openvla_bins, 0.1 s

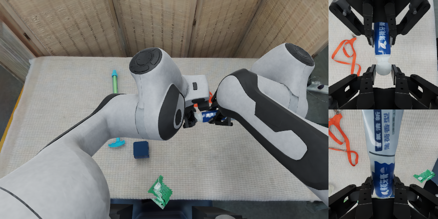R 167 20 653, -32 40 86, 5 91 -41, 30. L 95 18 628, 40 34 85, 4 92 -39, 29. Camera 846, 0 -40 -92

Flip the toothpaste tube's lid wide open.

128 128 128 128 128 128 0 128 128 128 128 128 128 1
